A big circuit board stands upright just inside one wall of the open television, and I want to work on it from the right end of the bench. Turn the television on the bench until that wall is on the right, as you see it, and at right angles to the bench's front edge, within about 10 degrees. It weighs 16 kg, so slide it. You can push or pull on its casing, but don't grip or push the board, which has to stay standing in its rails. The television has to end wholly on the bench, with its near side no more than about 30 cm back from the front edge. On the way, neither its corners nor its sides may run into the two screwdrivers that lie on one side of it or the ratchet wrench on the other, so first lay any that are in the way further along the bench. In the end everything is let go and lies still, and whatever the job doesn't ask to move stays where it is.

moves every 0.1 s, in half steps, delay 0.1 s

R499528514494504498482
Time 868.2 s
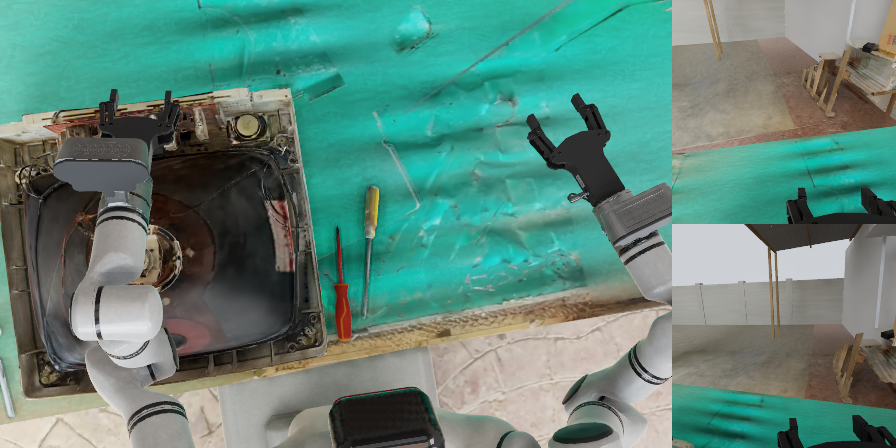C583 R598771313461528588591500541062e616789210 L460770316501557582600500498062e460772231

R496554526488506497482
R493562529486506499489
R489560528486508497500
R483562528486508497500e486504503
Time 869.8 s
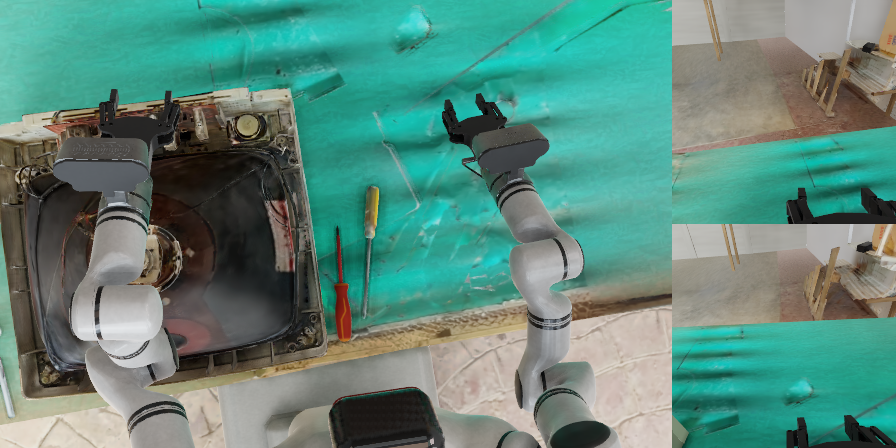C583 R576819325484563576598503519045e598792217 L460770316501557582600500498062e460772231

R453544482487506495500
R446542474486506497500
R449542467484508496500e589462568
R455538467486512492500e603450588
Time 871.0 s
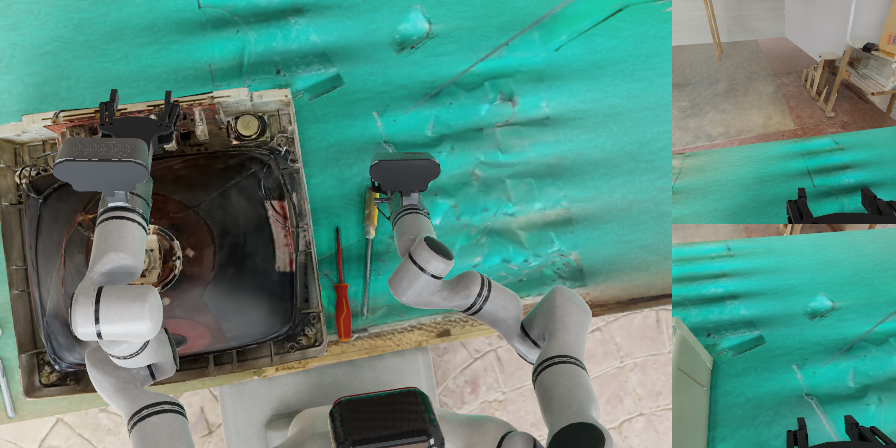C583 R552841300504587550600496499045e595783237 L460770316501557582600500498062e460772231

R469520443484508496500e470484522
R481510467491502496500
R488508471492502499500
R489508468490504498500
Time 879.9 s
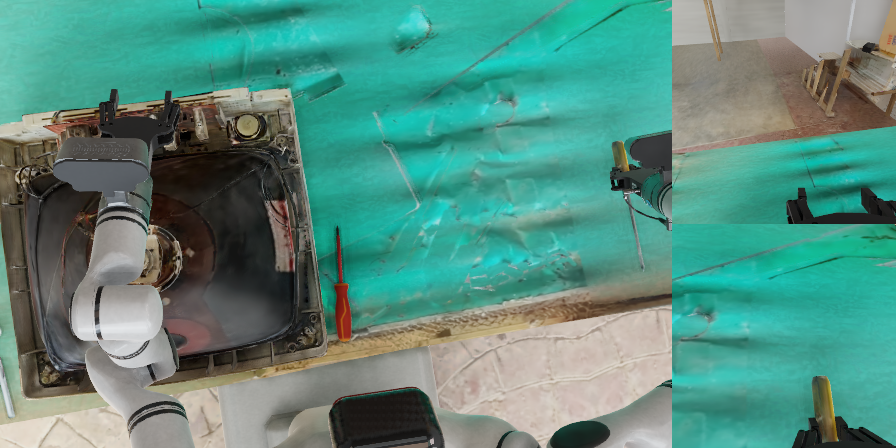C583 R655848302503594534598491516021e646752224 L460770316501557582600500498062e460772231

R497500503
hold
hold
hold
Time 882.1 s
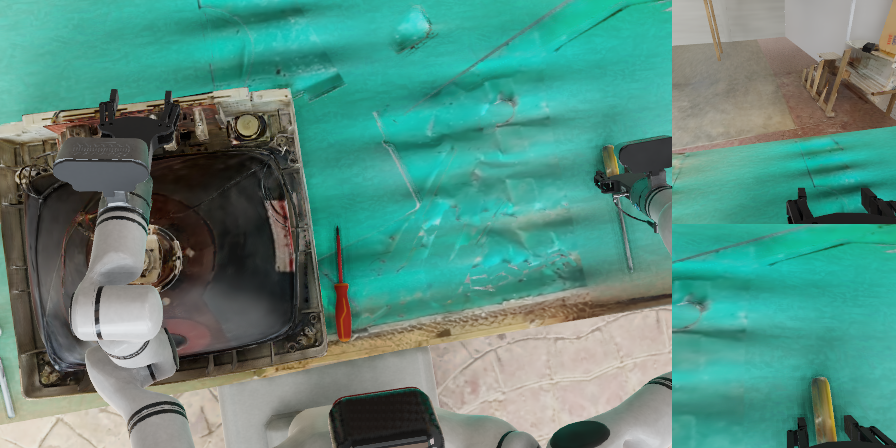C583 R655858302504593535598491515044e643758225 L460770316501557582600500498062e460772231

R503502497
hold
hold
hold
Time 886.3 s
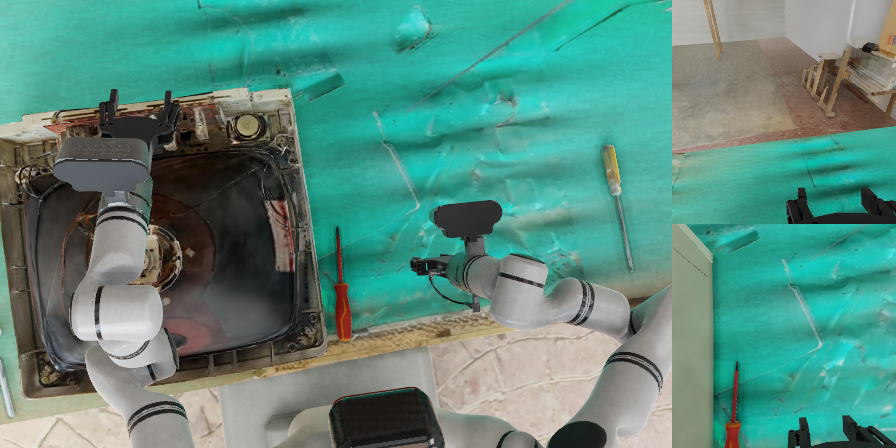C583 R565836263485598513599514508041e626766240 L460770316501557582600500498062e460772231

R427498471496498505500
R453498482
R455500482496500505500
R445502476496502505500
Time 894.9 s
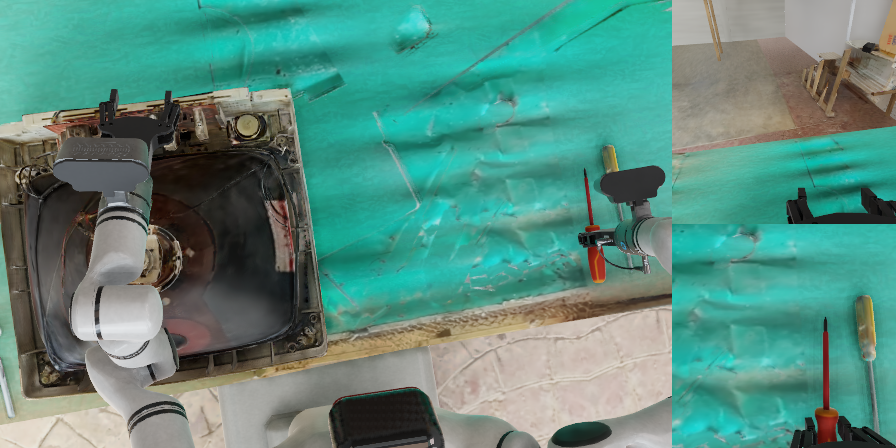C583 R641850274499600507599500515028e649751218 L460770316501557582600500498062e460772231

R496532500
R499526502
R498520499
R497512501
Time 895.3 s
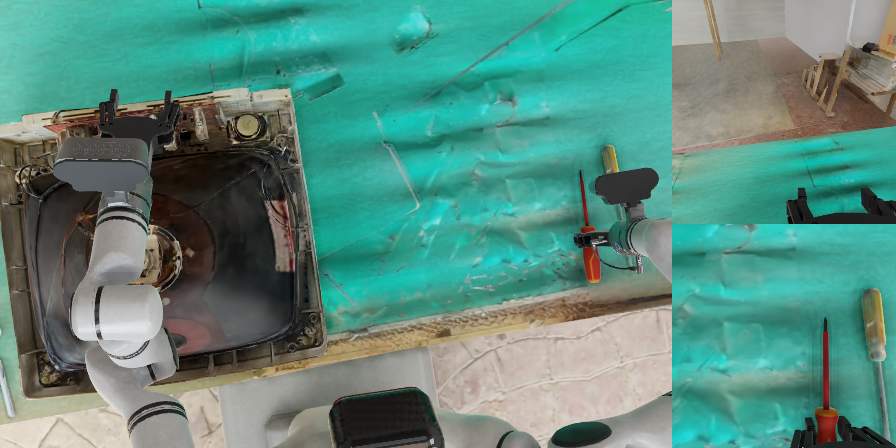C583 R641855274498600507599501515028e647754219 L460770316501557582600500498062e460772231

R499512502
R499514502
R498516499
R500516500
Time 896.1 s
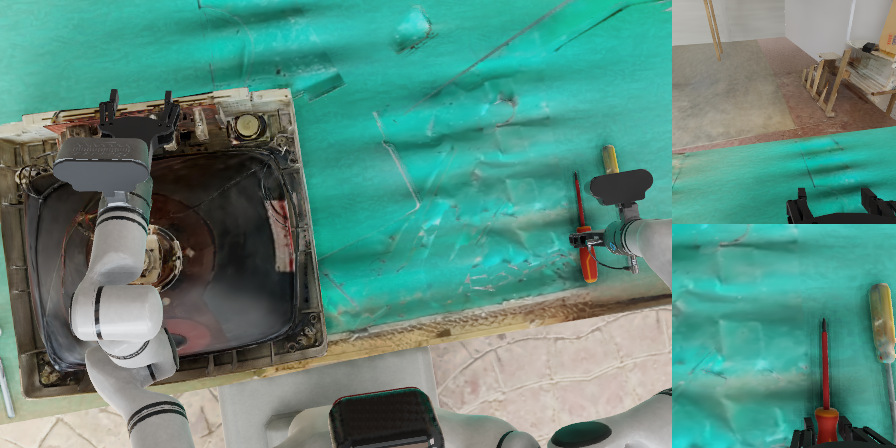C583 R640859274498600507599501515044e646756219 L460770316501557582600500498062e460772231

hold
hold
hold
hold
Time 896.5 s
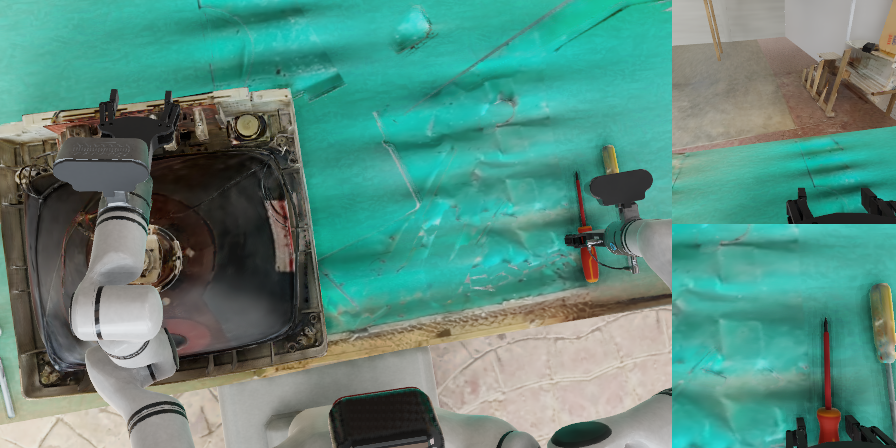C583 R641859274498600507599501516046e647756219 L460770316501557582600500498062e460771231

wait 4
R498474499 L471498493498492499466
R498450499 L441496487497486497466
R506436502 L425496483497482497478
R509460499 L453498488499488497495e462494487
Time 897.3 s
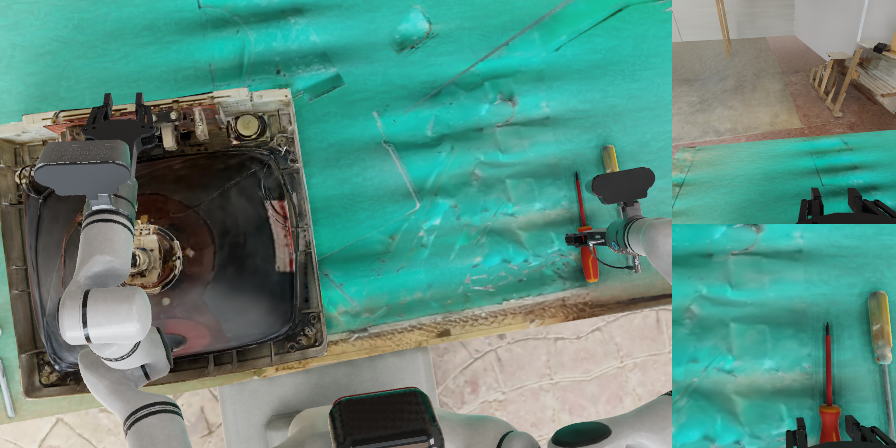C583 R639851274498600507599501516046e648753219 L451769314496558581600499506029e457770230

R498462506 L455506484497486497500e462496483
R484452509503502499500 L439510476495482496500
R480442518507500498500 L430514470494480493500
R493464508 L455508482498488495500
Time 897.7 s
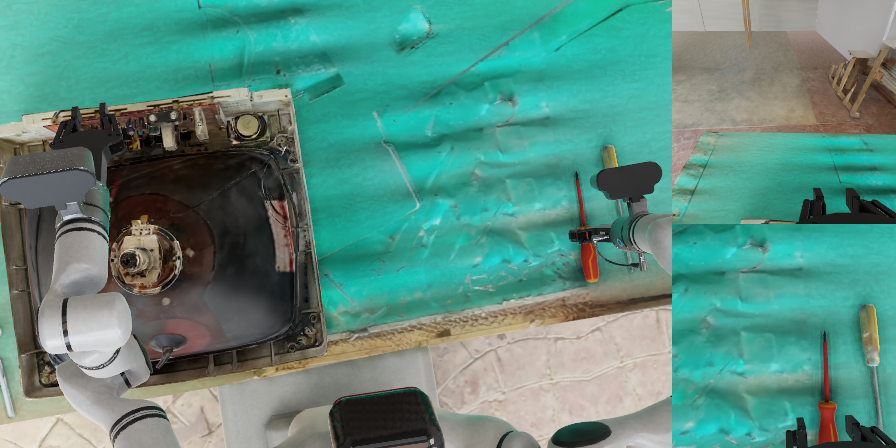C583 R636842276498600509599501516046e650748219 L440771310489560579598495517028e451770228

R480474513504500500500 L461514478496486494500
R454472525509502499500 L452520470493482491500e468498477
R443466536511500500500 L437524462493480491500e460498471
R470478522507498498500 L456514474495488496500
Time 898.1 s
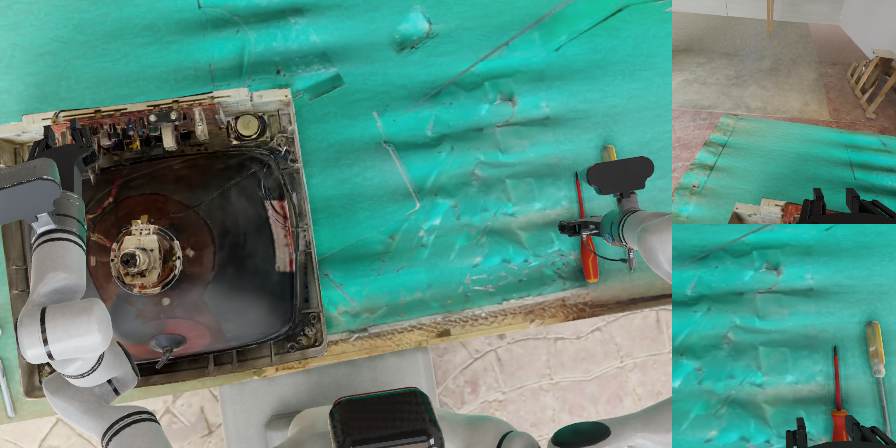C583 R628837280498599514599500515046e649747220 L431774304484564575595490529028e447770225

R467486524507498498500e491514512 L463518473496486494500
R451488530509500499500e486522518 L458524464493482491500
R432488536513498501500 L450530457491480490500e474502473
R458492524509498499500 L466520472494486493500e475500475
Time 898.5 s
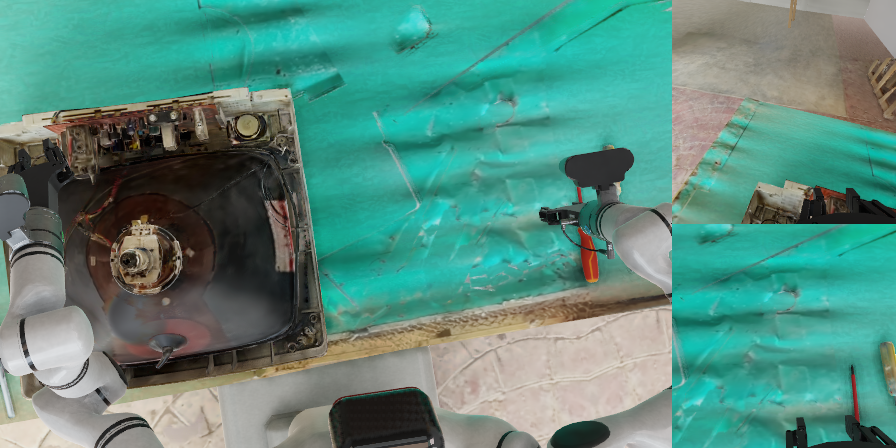C583 R618834286498598521599499515046e647749224 L423779298480568570591486540028e443770221

R459492522507498498494 L468522468494486493500
R450490530509500499494 L466526461493484491500
R432488536513498501500 L459532452492480488500
R456492524509500499500 L470522467495486491500
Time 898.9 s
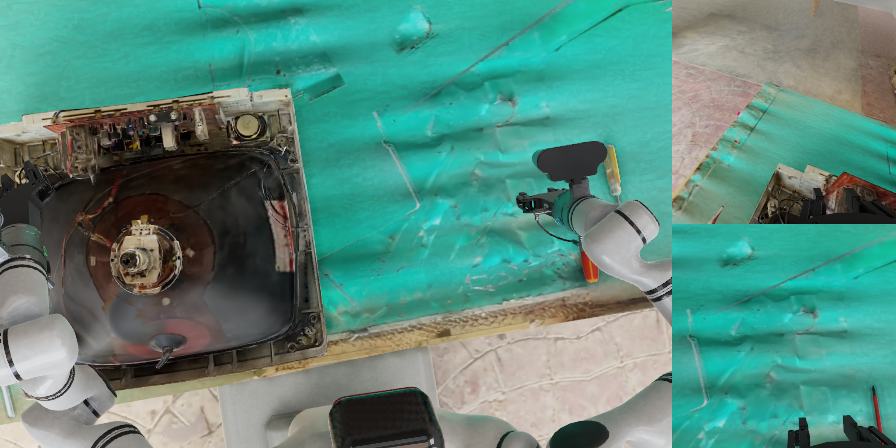C583 R608832292499596527599497514041e644752229 L416784290477573564584482551028e440771217

R456492524506498500500 L475524464495486491500e482502474
R450490530509500499500 L473528455493484491500e479504466
R434486536513498501500 L467532448491482490500
R454490523508498501500 L479520466495486491500
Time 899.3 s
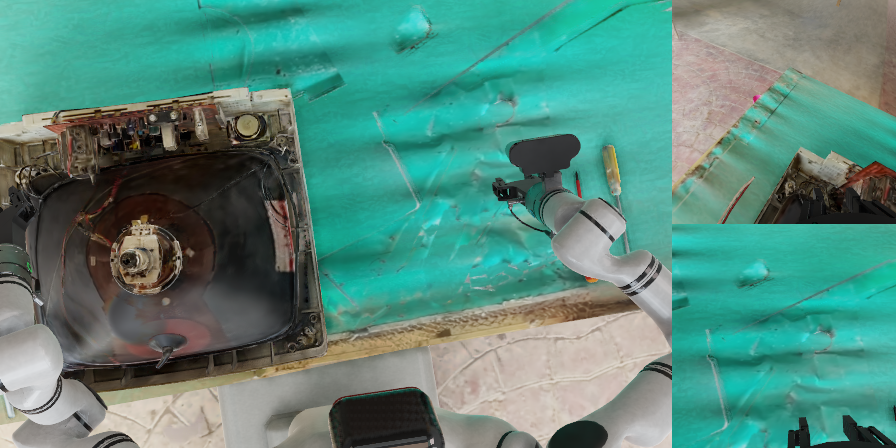C583 R598830297498594533599497515041e639754235 L410789282475577558577479561028e437772212

R456492524507498498500 L482524465495486491500
R448490529510500497500 L480530453493484491500e485504466
R432486536513498501500 L477536444492482488500e483504461
R454490523508498501500e467520519 L482520463494488493500
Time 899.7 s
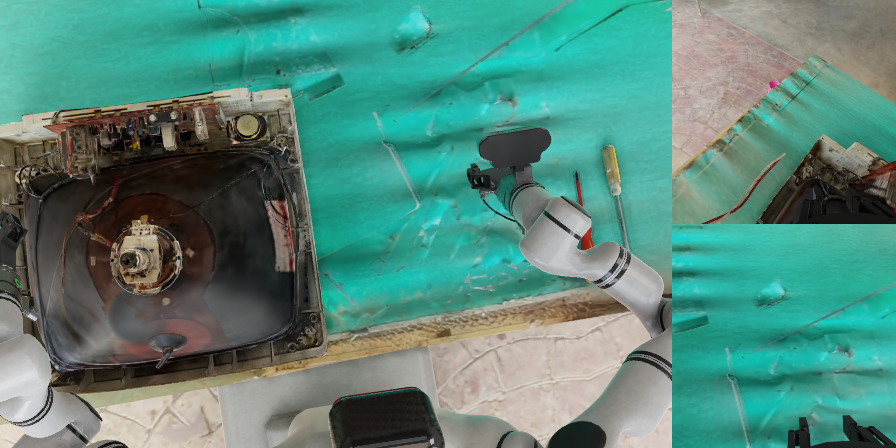C583 R587828303498592540599495515041e632757242 L407795273475582552568477570028e436773208

R456492524506500500494e464520520 L487522463495486491500
R447490531509502499494 L487528452494484489500
R431486533513498501500 L486534443492480488500e486502460
R454492523508498501500 L493524463495486491500e482496463
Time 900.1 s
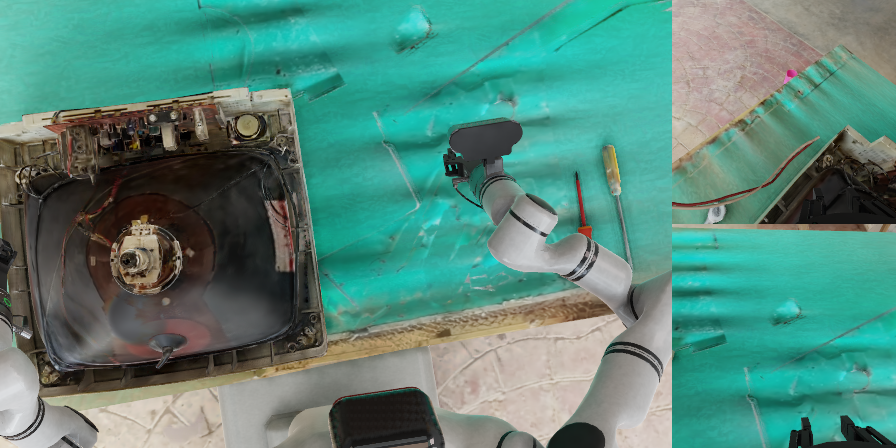C583 R576826309498589545599495514036e624760247 L404801264475586545557475578028e434774203

R456492524506498500500 L491520462494490493500
R447490531509500499500 L492524454493486491500
R433486534513500501500 L494530444492480488500
R455490521509500499500 L498524461493486491500e488496465
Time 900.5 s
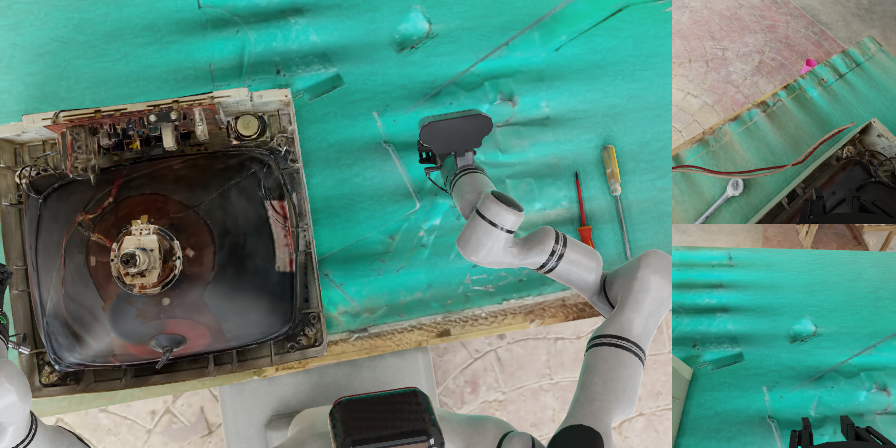C583 R566825315498586551599494514036e615761251 L403805255476589539547476585028e432774196

R455490521509498499495 L500522461493488491500e485492457
R447490531509500499495 L498522452494486489500
R433486534510498502500 L499528444492482488500
R453488522508498501500e458508507 L502522462495486491500
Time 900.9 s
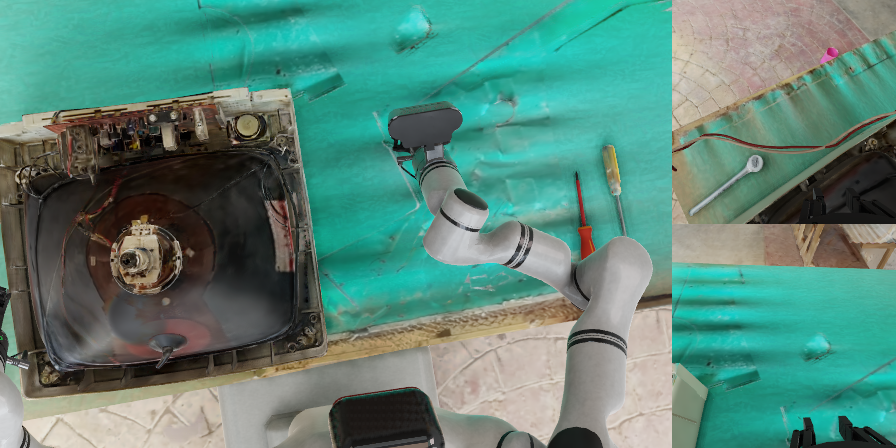C583 R556823320498583556599493514031e606761255 L403810246480593532536477590028e431773190

R451492520508500501500e455510506 L506520462495486490500e492492460
R443492525508502501500 L508522452494484487500e489488453
R426488525510498502500 L503524443491484490500
R450492517506498500500 L504518463494488493500
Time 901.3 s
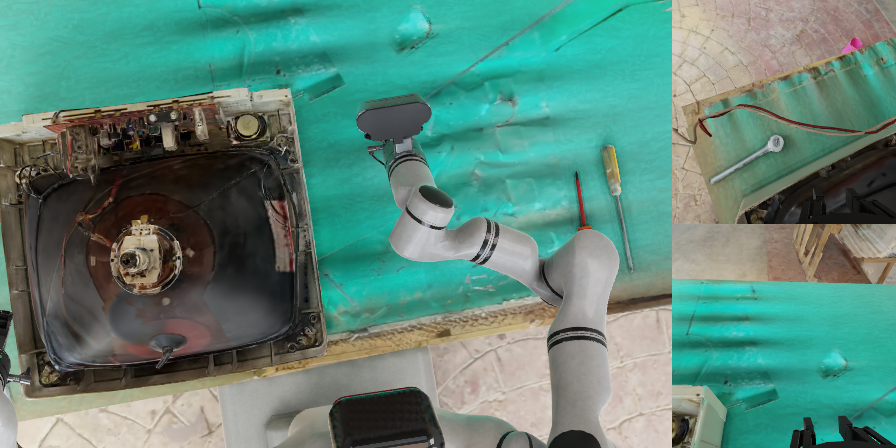C583 R545821325498579561599492513031e596762256 L404815237484595526524478595028e430773183

R449494510504498500500 L511518461494486489500e496492466
R439494513507500498500 L516522453493482486500e493488457
R422492512508498501500 L514522443490482487500
R424496507 L520522443491480486500
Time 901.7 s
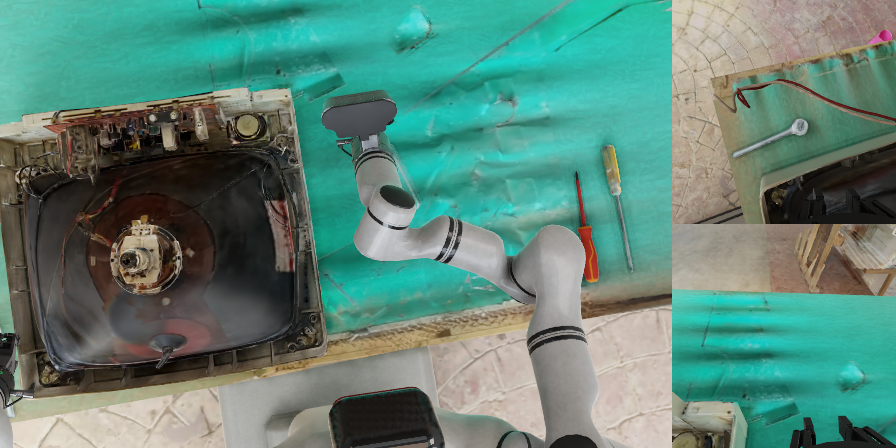C583 R533820328498577564599491513031e584760257 L407819228489597519511482598028e430772176

R428496502 L524522445491480484500
R434496498504498501500e444470501 L524522451493482486500e502488458
R460496497e469474503 L515512474497490492500e493480457
R470496499 L507506477497494497500
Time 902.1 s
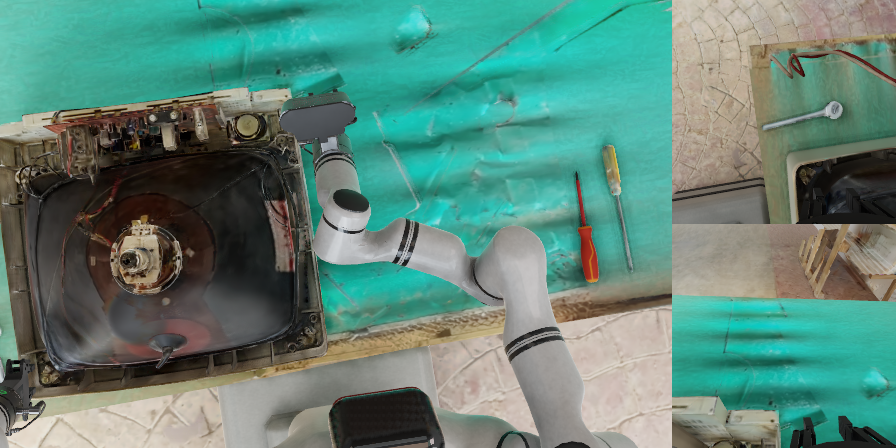C583 R521820328497575566599491514031e573756257 L411823219496599514498486599028e431772171

R474498501 L511506478496490494500
R466500493 L516508476494490493500
R472502493 L512506481496492494500e493476469
R478500496 L510504485498494495500e491470462
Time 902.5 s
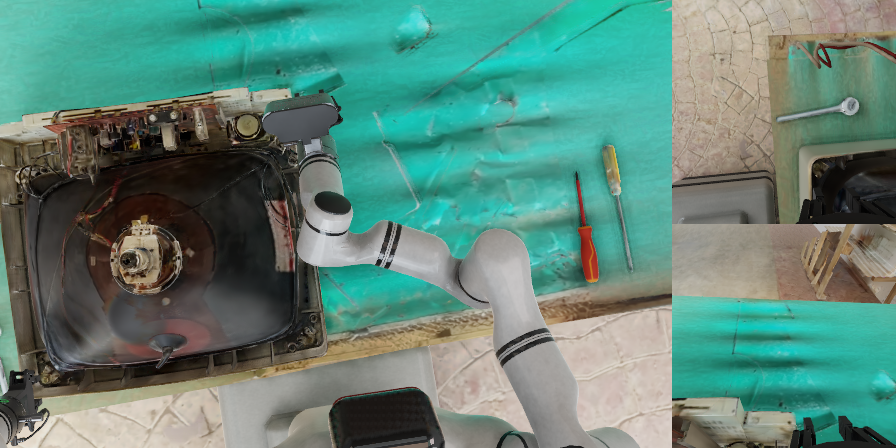C583 R517820328498575566599490514031e568754256 L414824215500599511491489599028e431770167

R480500496e481482499 L501500486
R484500498e483480500 L505504487499496497500
R487496501 L507504488497496497500e495478479
R487496501 L506504490498496495500e492472476
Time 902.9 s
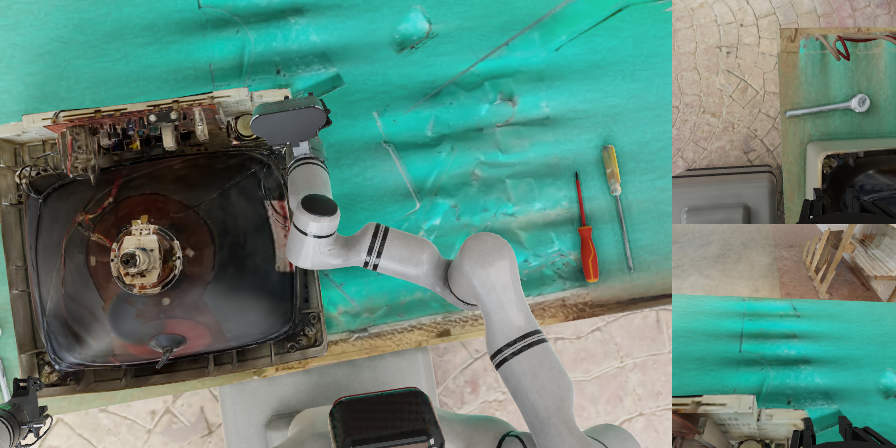C583 R513820327498575566599491514031e565752255 L416825213502600509488491599028e430767163

R488500497 L499500491
R493500497 L500500496
hold
hold
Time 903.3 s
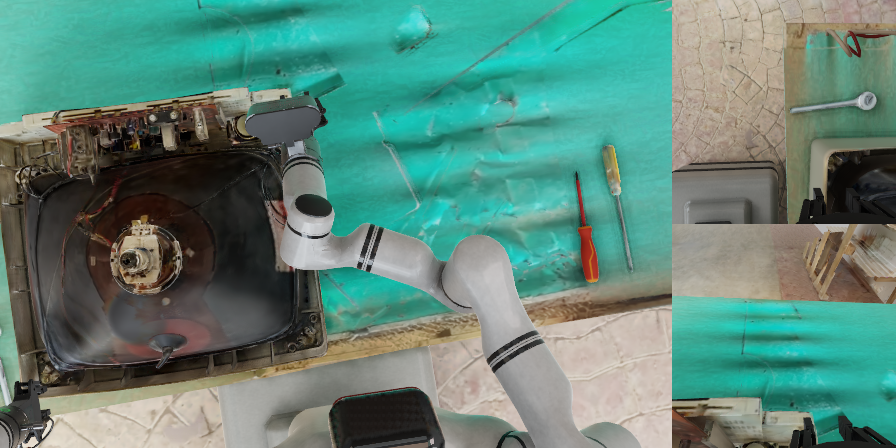C583 R512820327498575566599491514031e563752254 L415825212503600509487491599028e430765160

hold
R500522494 L501522498500498500500
R504542491 L499544497
R506546490 L501546498
R504538495 L500538500
R501522498 L500522500
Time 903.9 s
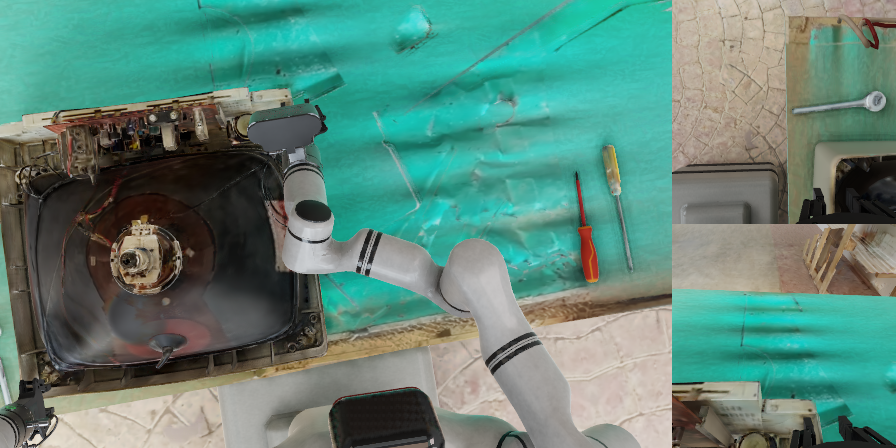C583 R512828326498575566599491514031e563755253 L415833212502600509486491599028e432767159

R501518498 L501520498
R501520503e496496500 L500522500
R502520501e496494500 L501520498
R502510501499500502492 L499514502499500502494
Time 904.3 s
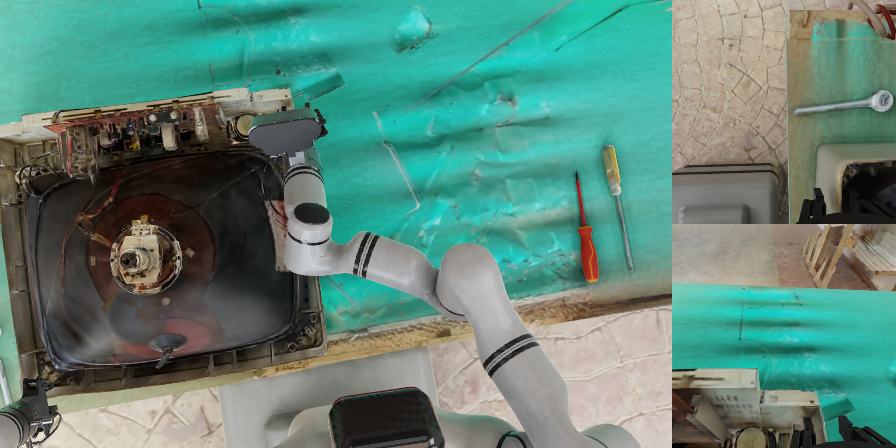C583 R512832325498575566599491514031e562756252 L415837212503600509486491599028e434769159

R507508503499502502492 L500514506499498502494
R513510505500502500495 L500512511
R515510506500500500493 L498510510500500500494
R516508504500500500494 L498510510500500500494
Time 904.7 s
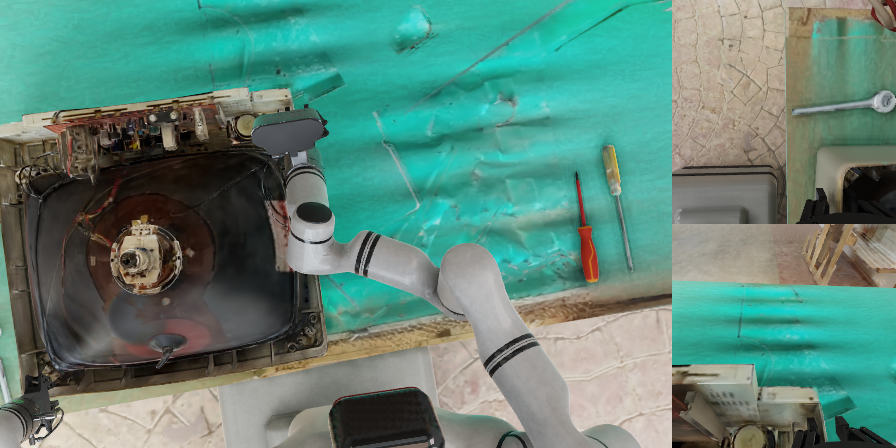C583 R513834325497576565599492514021e563756253 L415839213502600509485492599021e434770160

R513504505 L500508511
R510502506 L500504506
R509500506e500490504 L500500504
R509500504e500490504 L500500504
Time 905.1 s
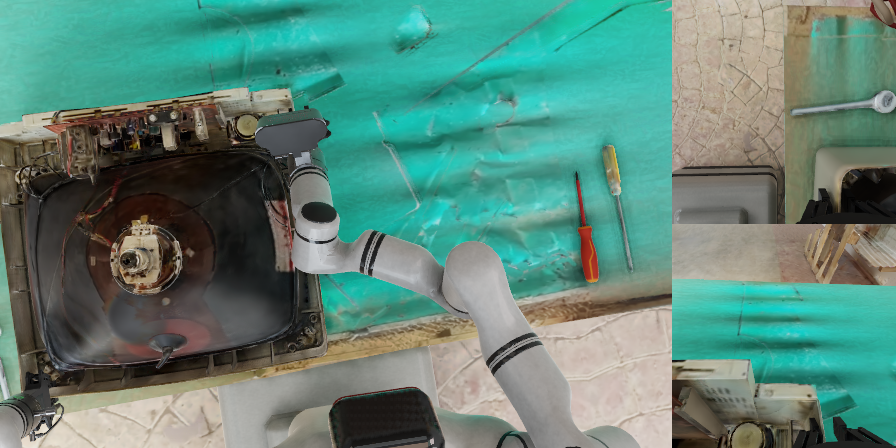C583 R514835325496576565599492514018e564756253 L415840214502600508485492599018e434771161

R509498504 L500500504
R509498506 L500500504
R509498506 L500500504
R509498504 L500500504
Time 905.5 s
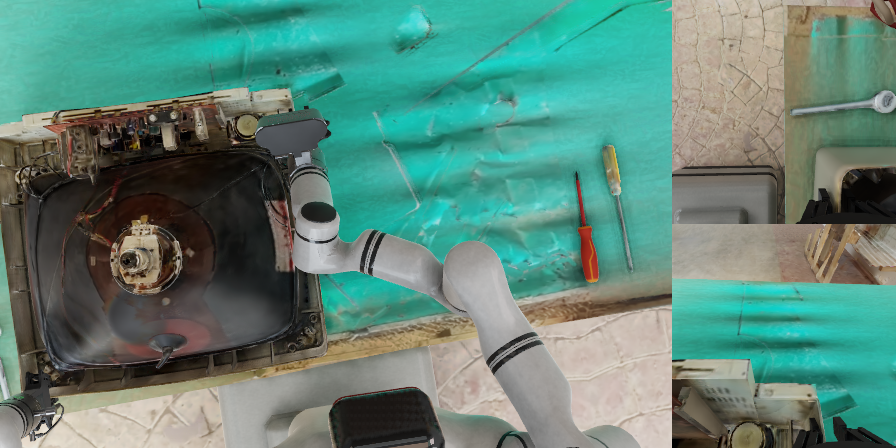C583 R514835325496576565599493514018e564756253 L415840214502600508485492599018e434771161

R509498504 L500500504
R520498508504504495500 L497498518506502500500
R531502514505508493500 L496494531511504500500
R545502518504510489500 L494490543513504501500
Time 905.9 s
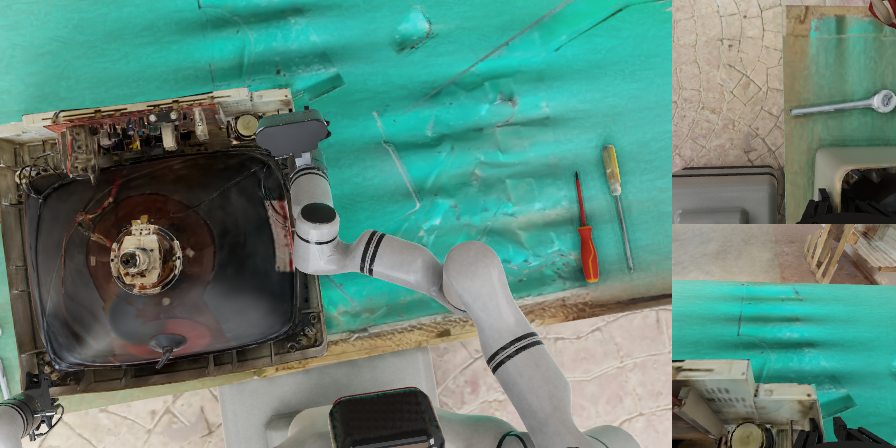C583 R514835325497575566599492514019e564756253 L415840214502600509486492599018e434771161

R559500519503510488500 L494486554514502501500
R562496516503512488500 L493484555516502504500
R567494516503514488500 L492482557518502503500
R564496517503512488500 L492482557516502502500
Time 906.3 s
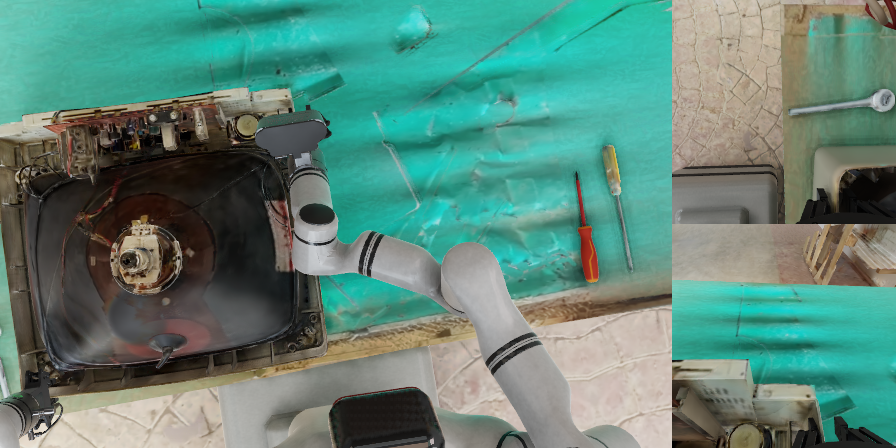C583 R514835326497575566599492513023e564756253 L415840214503600508487492599022e434771162

R564496517503512488495 L492482557516502502500
R564496519503512488494e505486509 L492486559517504505506
R574498520503514486500e508484512 L494490560517504505500
R570498519503514488500 L493490562517504505500
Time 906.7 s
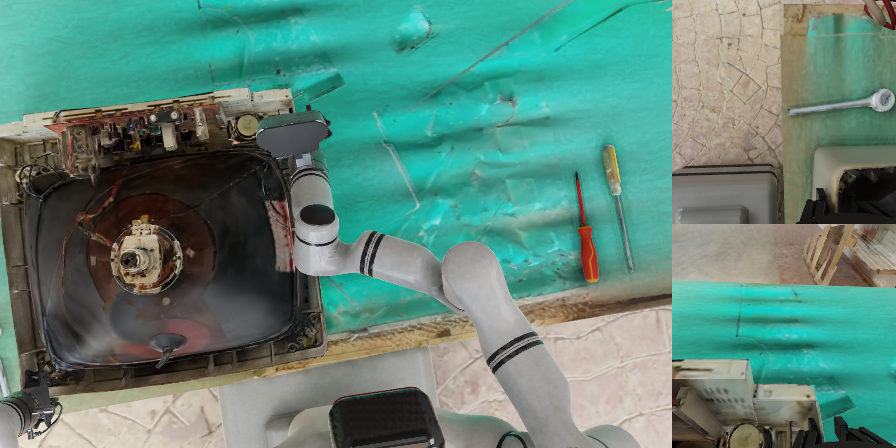C583 R515835325497575566599492514022e564755254 L415840214503600508487492599022e434771163

R568498518503514488495 L493488562516504502500
R570498519503516488495 L492482564518504503500
R571500522503516488495 L491476565518504503500
R572498520503516488505 L493474568517504505500
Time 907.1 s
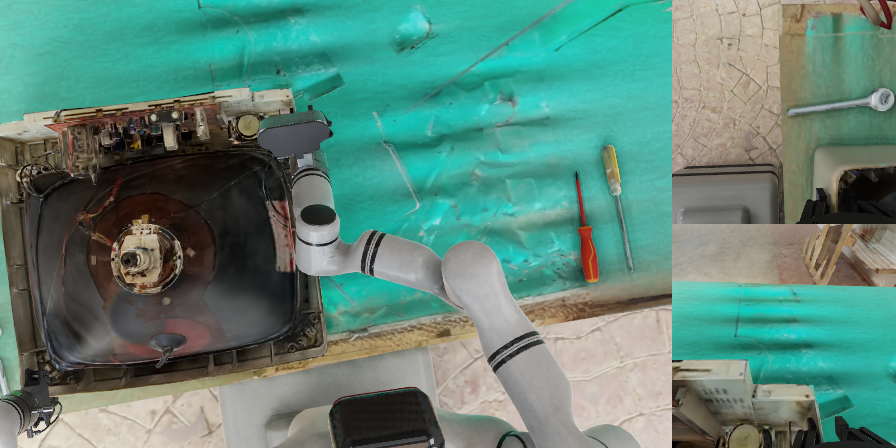C583 R515835325497575566599492513023e564754254 L415840215503600507487493599023e433771163

R573496518503516488500 L493478568519504505500
R574498520503516486500 L491482576522506504500e495504517
R575502523501516486500 L493486572520506504500
R571502522503514486500 L491486576520506504500e493502517
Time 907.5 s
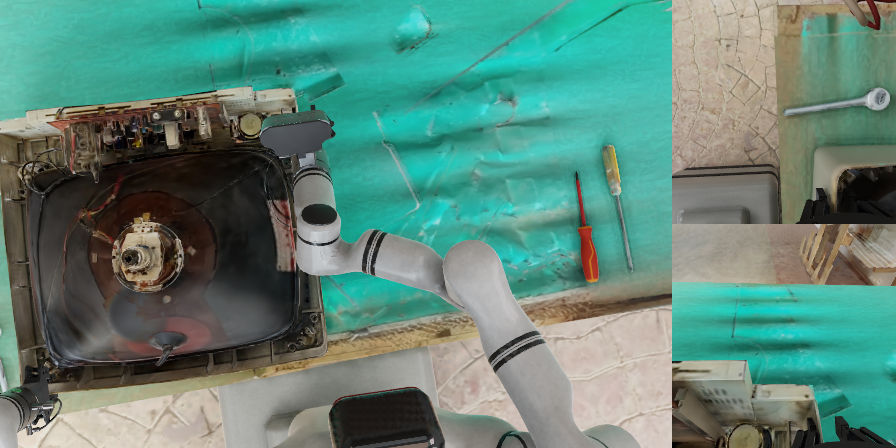C583 R516835326498575566599492512023e564754254 L415840215503600507489493599021e433771165

R573496518503516488500 L493486572518504503500
R576492515503516488500e512484513 L492486574520504504500
R577492513501516486500e510482513 L492480574522504504500
R588494516501518486500e513478516 L492476574522506504500
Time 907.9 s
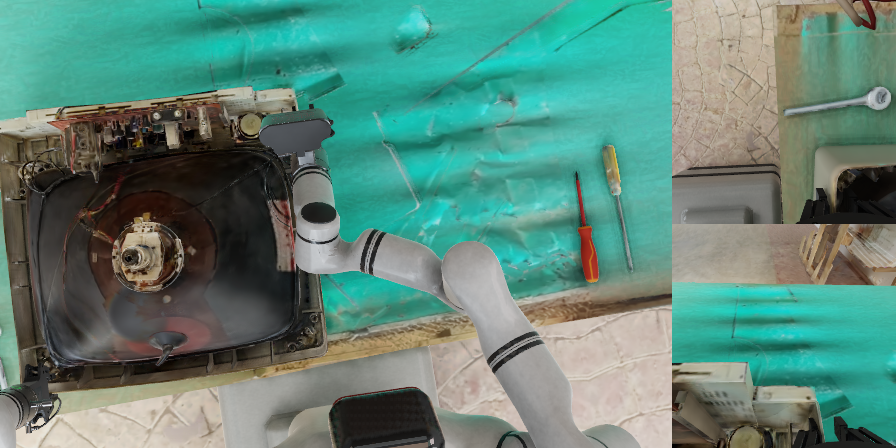C583 R516835326498575566599492512021e564754254 L415840216504600506489495599023e432771166

R581496517501518487500 L491476576522506504500
R595502516500520485500e513486511 L492478585524506505500e493500517
R583502518500518485500e505486509 L492482581522506504500
R573502516499516487500 L493484579523506502500e494498515
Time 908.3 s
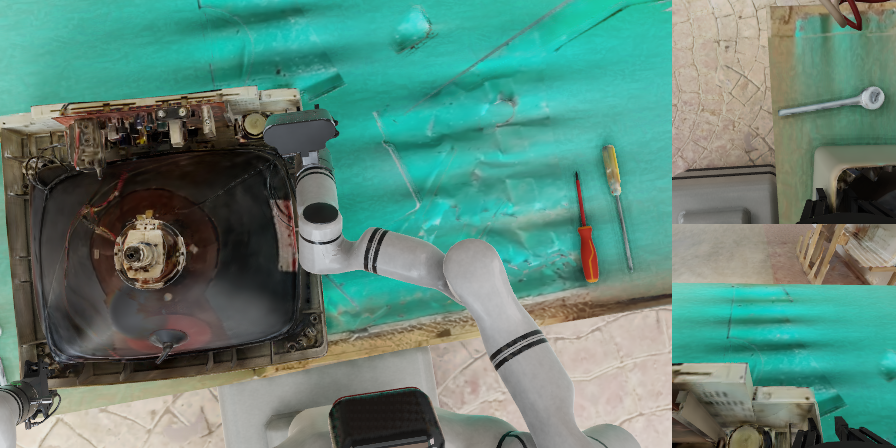C583 R517833326499575566599492510019e565752255 L415839217503600506490494599022e432771167

R587510515498518484500e506490507 L494484575520504504500e491494512
R579508512498518488500e506488507 L493484577522504504500
R580504510498518488500 L493484579522506504500
R580504510499518487500 L492484581523506502500
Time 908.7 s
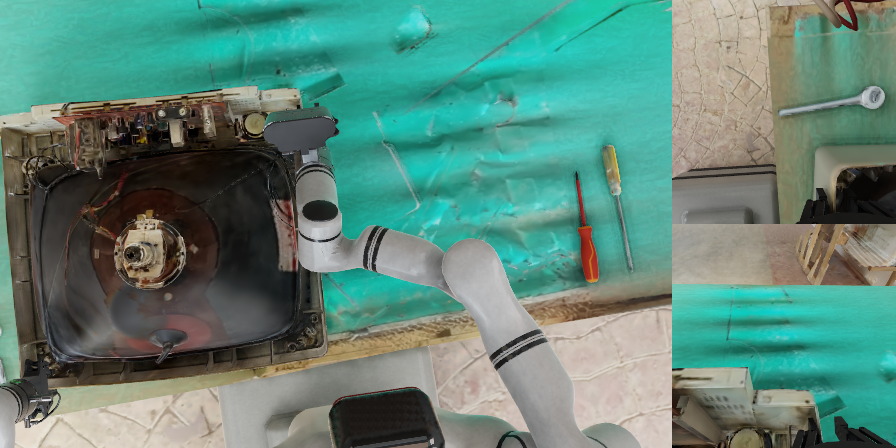C583 R518834326499576565599493509022e565751256 L415839218504600505491495599023e432771168

R578504509499516487500 L493488579523506502500
R578504509499516487500 L493490590525506503500e497504518
R579506512500516485500 L493492583524504505500
R581510513500518485500 L491492600528504505500e495502517
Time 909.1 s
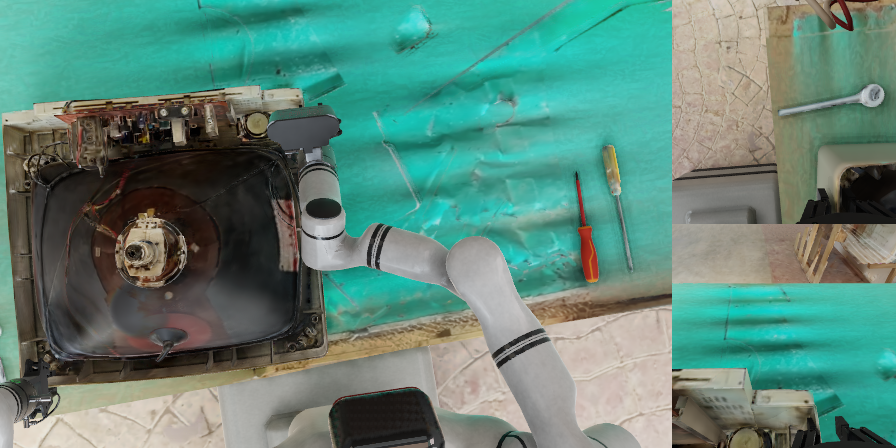C583 R519834326499576565599493509023e566750256 L415839217504600504493496600019e431771169

R582508511498518484500 L489492603528506505500e493500519
R593508511498520484500 L492490602528506505500e496502522
R587506508499520487500 L492490608528506505500e495502524
R589506509498520484500 L494488607528506505500e494502526
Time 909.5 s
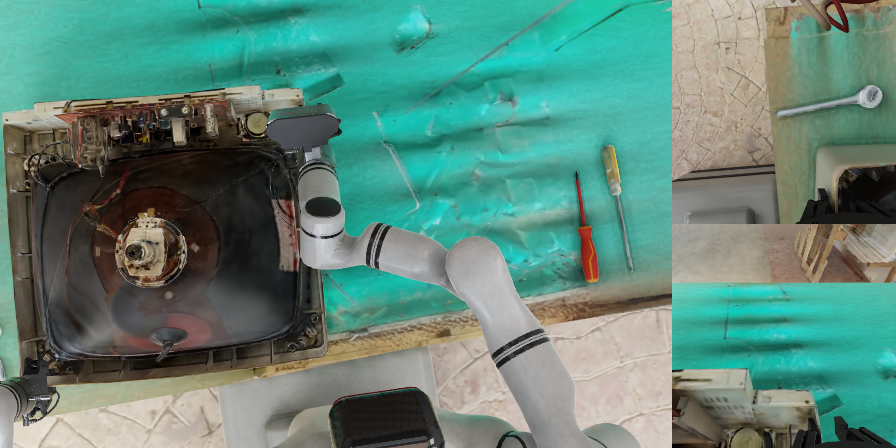C583 R519833326499577564599494508023e566750256 L414839218504600505493496600019e431771169

R589506509498518484500 L493486609528508505500e494502526
R589506509498520484500 L494486597525506503500
R591508510498520484500e504490506 L490490636535510505500e492504536
R591506508498520482500 L495494616529508503500e492502531
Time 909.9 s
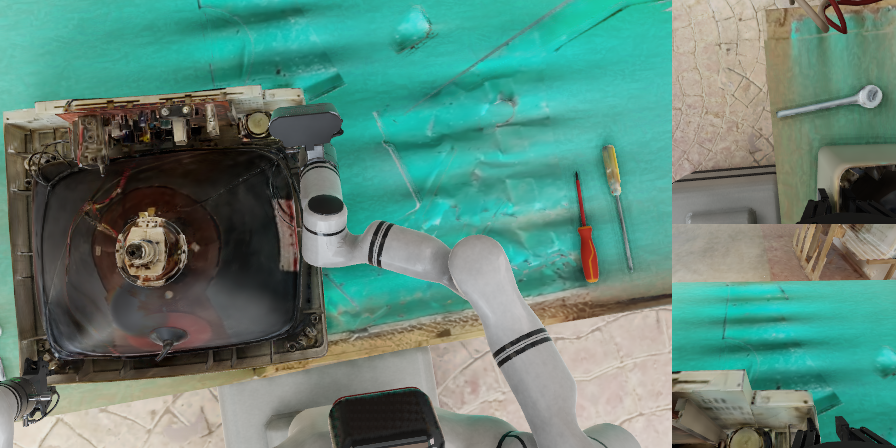C583 R519833326499577564599494508020e566750257 L414839219504600504493496600019e431771169

R605512511497522481500e508490507 L497490617529508503500e495504530
R598512508498520482500e506488507 L496488619529508503500e494504532
R616520507495524479500e510488508 L497486606526508504500
R613518508495524481500e512494507 L493492643535510505500e494506538
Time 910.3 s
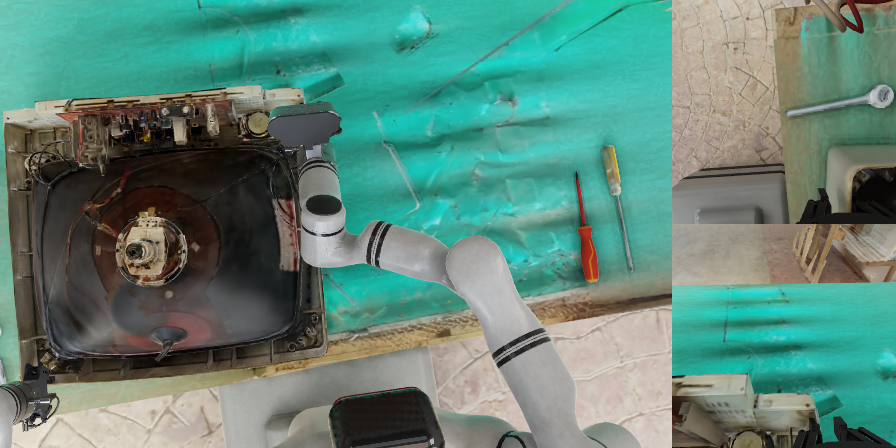C583 R519832327500577564599494508019e565749257 L414839219504600502495498600020e431771169

R600516503496520483500 L497486606529506503500e493498517
R641536502492528477500e516494508 L493490643539508505500e493502529
R617526499493524480500e512488509 L497492621533508504500e498504523
R625532500491526479500e514494508 L497496611529508503500
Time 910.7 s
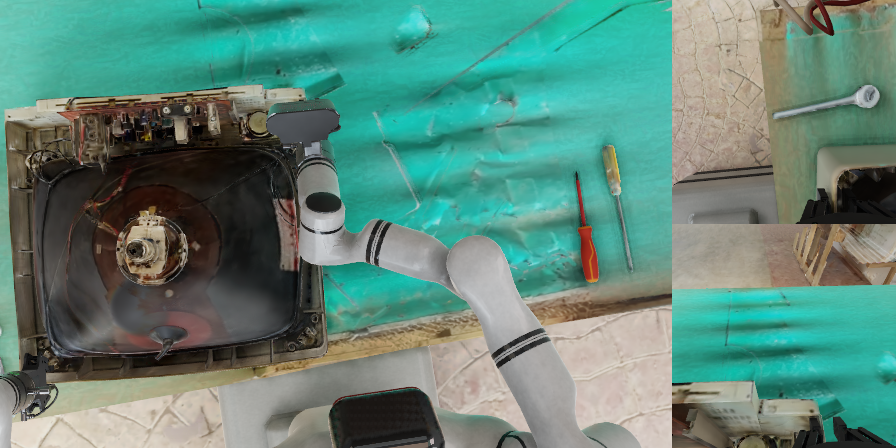C583 R519832327500577564600493507019e565749257 L414839216505600500494500600019e430771172

R604522504493522484500 L495496644537510504500e496506531
R625526500492526477500e515500506 L499492629535508503500e495500524
R607524497492522482500 L500490631535508503500e497504529
R648542500491530475500e519502507 L503488630533508502500e497504529
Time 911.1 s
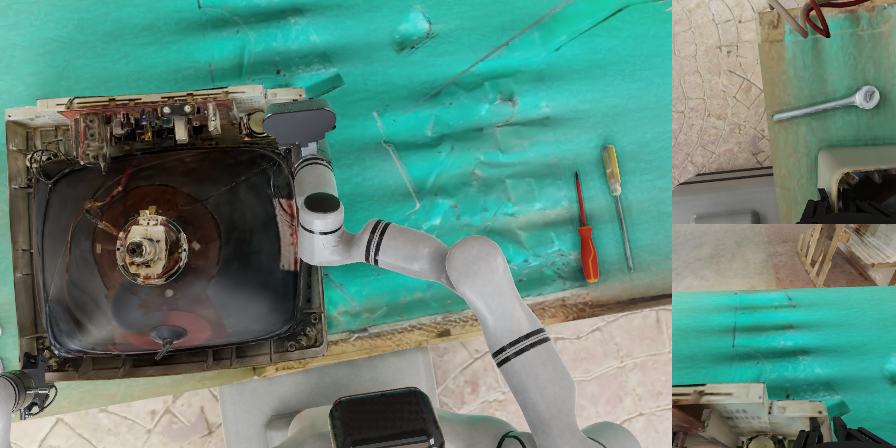C583 R519831327500577564600494507019e565748257 L413840220504600502496498600020e430771172

R624534502493526480500e514498508 L500484614532508502500
R608524499492522482500 L499490656540510503500e496506537
R639534497492528477500e520500508 L505488629535508503500e494498521
R624528495493526480500e520496510 L501490634535508503500e495504528
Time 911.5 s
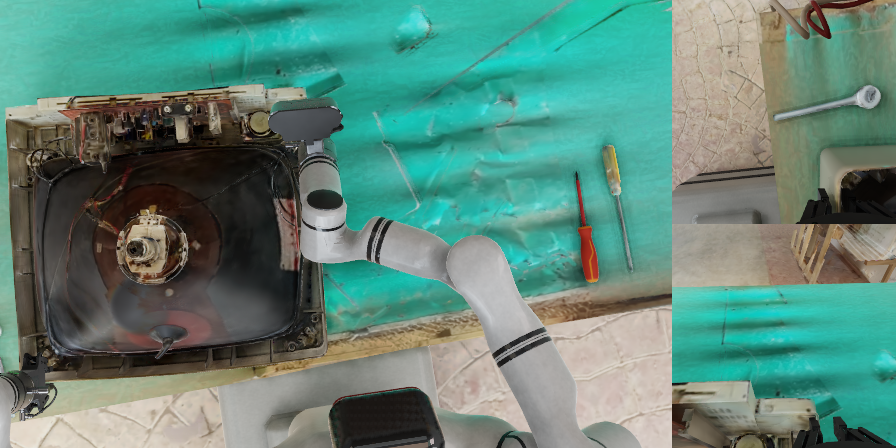C583 R520831327500577564600494507019e565747257 L413840220504600502496499600020e430771172

R609520496492524482500 L504488633536508501500e497504529
R651544493488532476500e524502510 L506488631536508501500e498504527
R626534492491526479500e516496508 L506486631536508501500e497504529
R611526492490524481500 L507486634534510501500e496504531
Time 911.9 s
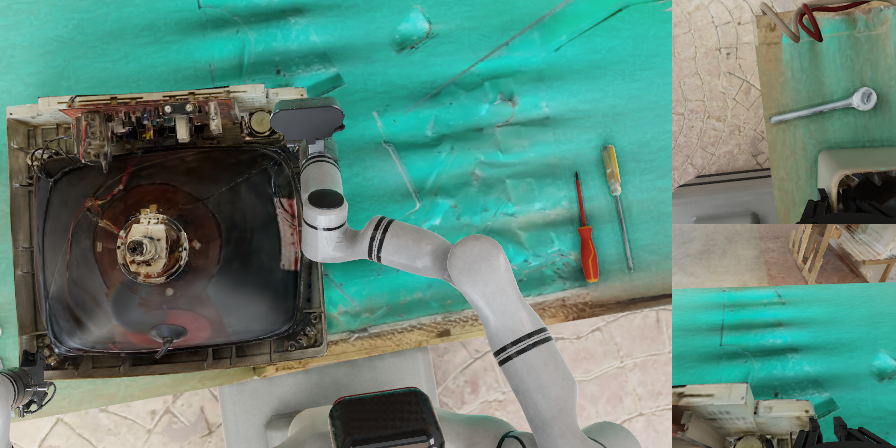C583 R516829328497576564600497508019e565747257 L413840220503600502496498600020e430771173

R652546491489530474500e522502509 L509484635534510501500e496504531
R500500500500500500500 L500500500500500500500
R500500500 L500500500500500500500
R512514496 L502498490
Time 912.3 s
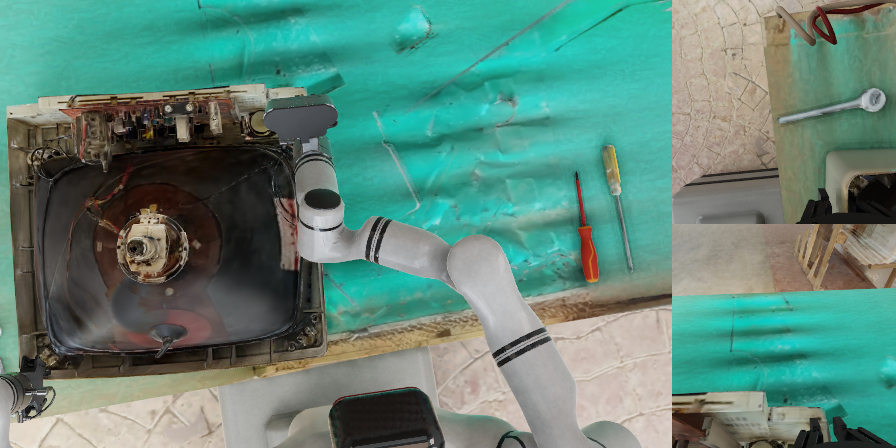C583 R520829329501577564600494506018e565746257 L413840219503600501497499600018e430771172

R486502497 L501500481
R487502495e493496497 L498498493
R490502494 L498498493
R491502496 L498498493
